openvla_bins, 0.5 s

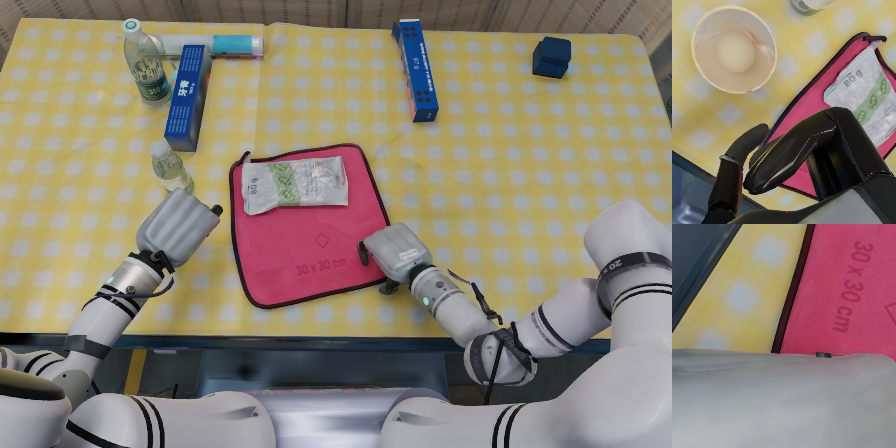R 71 92 877, -38 55 74, -50 -80 33, 48, tips -15 94 125, -26 134 137, -30 87 92, -42 91 72, -59 88 68. L -225 11 801, 10 14 99, 59 -80 5, 29, tips 5 94 117, 25 119 137, 32 81 94, 39 80 74, 53 87 60. Camera 855, 4 -40 -92

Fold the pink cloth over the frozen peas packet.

128 128 131 128 128 128 111 128 128 128 128 128 128 128 128 128 128 128 128 128 128 128 128 128 128 128 128 128 71 128 128 128 128 128 128 128 128 128 128 128 128 128 128 128
